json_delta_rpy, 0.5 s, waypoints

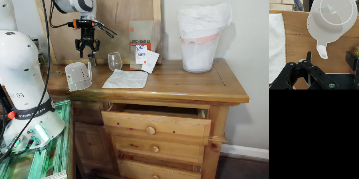R 229 350 131, -26 -25 -93, -84 53 9, 70. Camera 220 -605 356, 24 86 -46, 94 -32 -11

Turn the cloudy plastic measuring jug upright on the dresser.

{"arm": {"position": {"x": -2.9, "y": -1.6, "z": -55.7}, "rotation": {"roll": 0.5, "pitch": -0.4, "yaw": 0.2}, "grip": 0.81}}
